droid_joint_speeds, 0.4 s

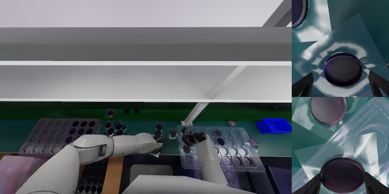R joints 14 -5 -8 82 52 -24 57, 376 -284 54, 20 21 -96, 71 -70 -1, 62. L joints 35 23 -99 -77 71 50 -27, 316 -5 34, 1 -1 -100, -82 -58 -1, 80. Torso joints -30. Base. Camera 164 59 1012, 56 2 -83, 2 -100 -1

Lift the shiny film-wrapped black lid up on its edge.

[0.01, 0.00, -0.01, -0.07, -0.02, 0.04, -0.05, 0.45, 0.00, 0.00, 0.00, 0.00, 0.00, 0.00, 0.00, 0.10, 0.000, 0.000, 0.000, 0.000]
